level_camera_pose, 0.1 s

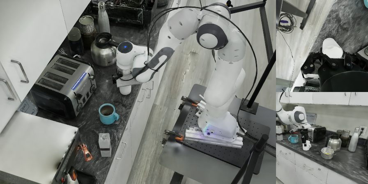R -73 1260 1059, -4 98 17, -98 0 -20, 72. Camera 1315, 0 78 62, 100 0 0
R482815515496598517402500480072

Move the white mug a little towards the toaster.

R482809514496598517402500480032
